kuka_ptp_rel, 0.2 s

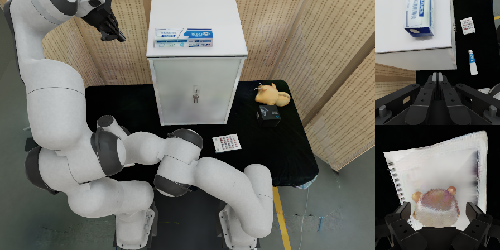R joints 80 48 -20 -91 28 141 91, 315 392 40, -1 12 -99, -100 -1 1, 85. L joints 5 -12 7 -87 -26 84 53, 493 245 655, 23 -42 -88, -97 -3 -24, 1. Camera -194 2 1182, 52 0 -86, 1 -100 1

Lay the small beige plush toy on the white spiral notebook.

R: PTP_REL {A1 0.13, A2 -0.39, A3 -0.13, A4 -0.27, A5 -0.09, A6 -0.17, A7 0.06}
R: GRIP(84.7)
L: GRIP(0.0)
